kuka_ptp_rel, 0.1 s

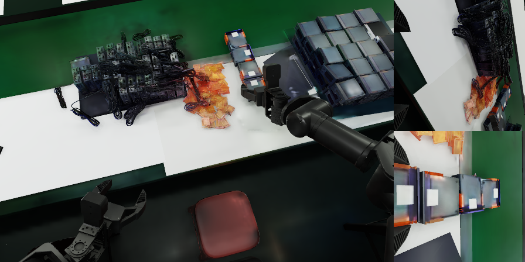R joints -75 -41 94 -65 -100 14 -24, 719 -295 19, 79 -1 -61, -1 -100 0, 79. L joints -79 92 -97 -140 84 18 21, 426 205 122, 71 -43 -56, -51 -86 0, 94. Camera 235 50 885, 37 -9 -92, -24 -97 0

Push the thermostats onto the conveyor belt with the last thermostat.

R: PTP_REL {A1 -0.22, A2 1.42, A3 0.09, A4 2.51, A5 0.07, A6 0.37, A7 1.11}
R: GRIP(61.4)
L: GRIP(94.0)
